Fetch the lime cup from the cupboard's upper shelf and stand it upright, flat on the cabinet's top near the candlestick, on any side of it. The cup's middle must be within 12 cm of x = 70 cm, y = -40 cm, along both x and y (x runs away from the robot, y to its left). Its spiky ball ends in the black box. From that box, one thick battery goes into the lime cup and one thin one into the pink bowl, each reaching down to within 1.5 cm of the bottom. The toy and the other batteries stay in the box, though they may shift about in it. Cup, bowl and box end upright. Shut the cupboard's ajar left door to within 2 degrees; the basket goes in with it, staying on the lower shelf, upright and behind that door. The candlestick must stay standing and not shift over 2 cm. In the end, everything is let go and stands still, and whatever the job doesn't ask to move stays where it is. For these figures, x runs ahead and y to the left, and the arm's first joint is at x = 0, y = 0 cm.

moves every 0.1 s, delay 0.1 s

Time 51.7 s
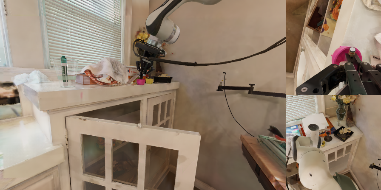C510 R499506431467594506412467535013e599411344

R498501503
R498500503
R498499503
R498499501
hold
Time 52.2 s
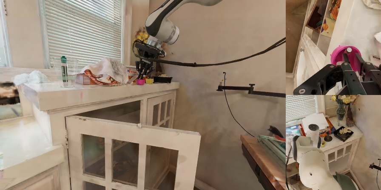C510 R499506432467594506412467535018e599412345

hold
hold
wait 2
R502484498
R502467496500499500500
R509461474502486498500
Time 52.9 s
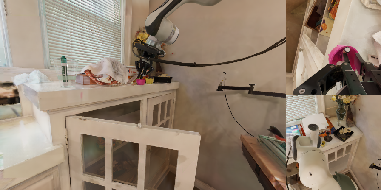C510 R498505433466594506412466535018e599411344

R518461452505473495500
R527473430507462494500
R533485414508456493500
R538502406508456493500
R542514404508458494500
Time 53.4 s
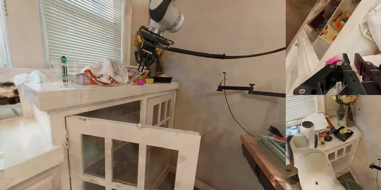C510 R499494416469595502405469498018e608405340

R542522406508460495500
R541526410509462496500
R540528412509463497500
R539528414509463498500
R538527416509463498500
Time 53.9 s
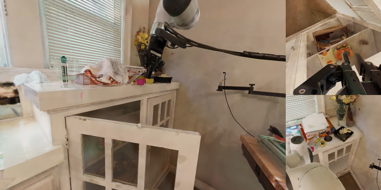C510 R510503383477597496416478450018e623397333

R537527417509463498500
R536526418509464498500
R535526419509464498500
R535526420509464499500
R534526421509463499500
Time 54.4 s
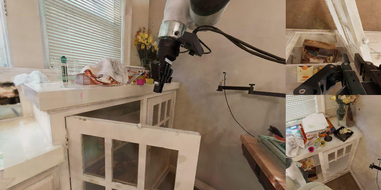C510 R519514352484599496447488416018e631395329

R533529424508464499500
R532532426508465499500
R527540438507471500500
R523547450506477500500
R517555466504485500500
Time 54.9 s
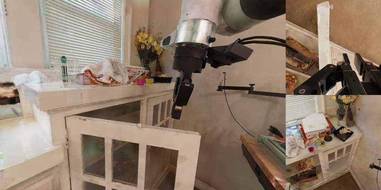C510 R529526323488599498485496401018e632394325

R511562476503490500500
R507566483503494501500
R505568486502496501500
R506554498
R507539509
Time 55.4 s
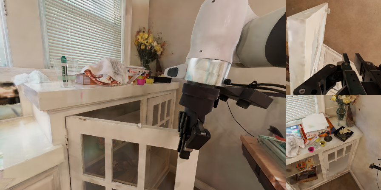C510 R532548314488599499495499400018e617398322

R507520518501501501500
R507507524501502501500
R507500526501502502500
R509498526501502502500
R513498531501504503500
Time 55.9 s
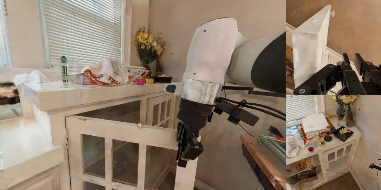C510 R534556321489599500491499400018e609401322

R517498538501506503500
R520498545501508504500
R521498548501509505500
R521497554501511506500
R520496558502513507500
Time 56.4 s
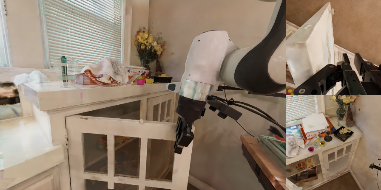C510 R536557336486599503481500402018e609402326

R518496562502513508500
R515496563503513508500
R511498565503512508500
R505499564503512508500
R500501564504511508500
